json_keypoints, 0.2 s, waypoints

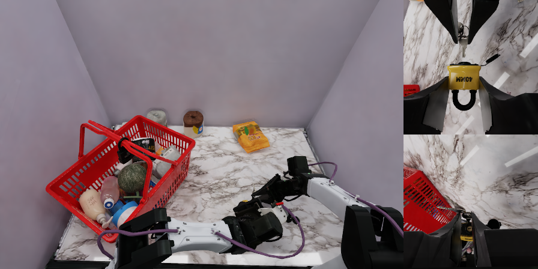R 302 -189 86, 29 55 -78, -63 -51 -59, 17. L 241 -137 100, 78 -35 -51, -62 -54 -57, 44. Camera -79 30 826, 70 1 -72, 2 -100 1
{"right": {"points": [266.3, -254.9, 179.7, 313.2, -179.9, 96.5, 290.1, -198.6, 74.8]}, "left": {"points": [147.5, -94.2, 160.9, 221.8, -153.9, 81.3, 261.1, -119.7, 117.9]}}

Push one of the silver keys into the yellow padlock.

{"right": {"points": [259.5, -251.5, 181.2, 300.6, -180.8, 92.7, 286.6, -191.4, 80.3]}, "left": {"points": [147.4, -94.0, 161.1, 226.1, -149.9, 85.5, 256.8, -123.2, 114.2]}}
